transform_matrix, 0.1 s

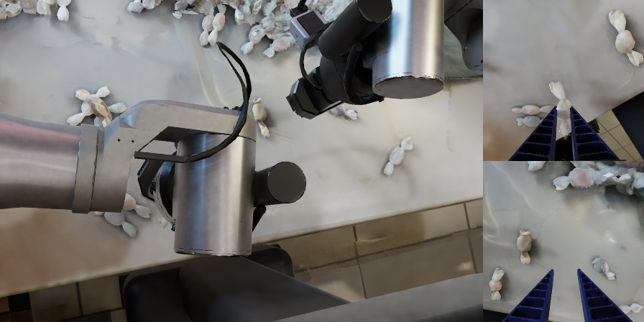R 289 -123 51, 1 0 -100, 30 -95 0, 35. L 178 108 50, 0 0 -100, -63 -78 0, 19. Camera 177 173 718, 6 -25 -97, -17 -96 24
right matrix: 0.954 0.300 0.006 0.289 0.300 -0.954 0.002 -0.123 0.007 0.000 -1.000 0.051; gripper: 0.035
left matrix: 0.780 -0.626 -0.001 0.178 -0.626 -0.780 0.003 0.108 -0.003 -0.001 -1.000 0.050; gripper: 0.019

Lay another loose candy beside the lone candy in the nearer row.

right matrix: 0.914 0.406 0.006 0.288 0.406 -0.914 0.004 -0.145 0.007 -0.001 -1.000 0.051; gripper: 0.036
left matrix: 0.846 -0.533 -0.002 0.181 -0.533 -0.846 0.002 0.086 -0.003 -0.001 -1.000 0.050; gripper: 0.002
